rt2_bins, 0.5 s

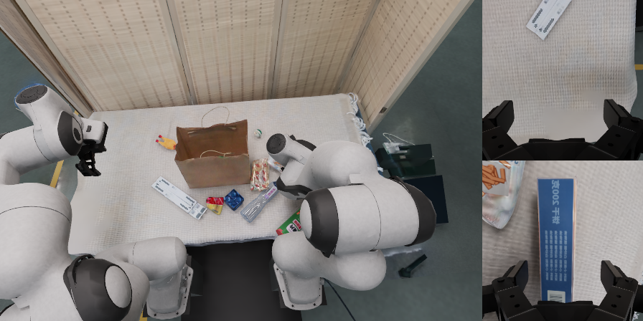R 364 -308 133, 16 -45 -88, 29 -83 48, 70. L 326 420 341, -1 0 -100, -100 2 1, 85. Camera -122 -35 1132, 47 -2 -88, -6 -100 -1

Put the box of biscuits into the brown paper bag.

0 132 115 101 128 128 129 45 128 128 128 128 128 128 0
